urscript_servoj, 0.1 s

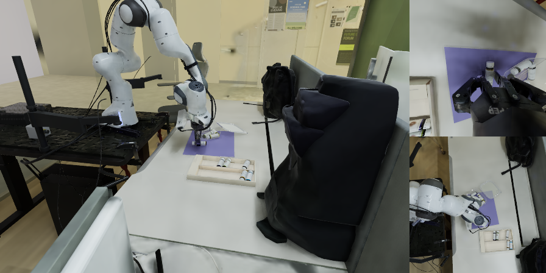R joints -33 31 18 -136 21 157 -46, 445 -71 25, -5 31 -95, -14 94 31, 28. Camera 682 -1194 570, -16 90 -41, 98 18 0
servoj([-0.5769, 0.5396, 0.3130, -2.3793, 0.3722, 2.7390, -0.8092])
rq_move(170)

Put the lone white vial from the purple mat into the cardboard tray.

servoj([-0.5722, 0.5565, 0.3063, -2.3659, 0.3667, 2.7409, -0.8152])
rq_move(255)
